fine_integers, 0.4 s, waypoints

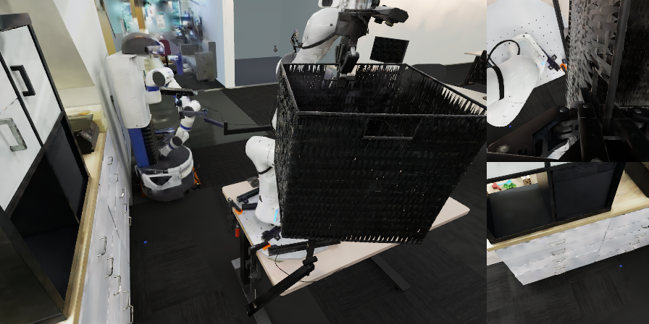R -48 241 613, -1 -2 -100, 45 89 -2, 7. Camera 471 783 791, -33 -78 -53, -92 39 0
-4765,24106,61262,-7273,-30509,346,722

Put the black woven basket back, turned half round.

7131,23573,65620,-16411,-27041,-457,30
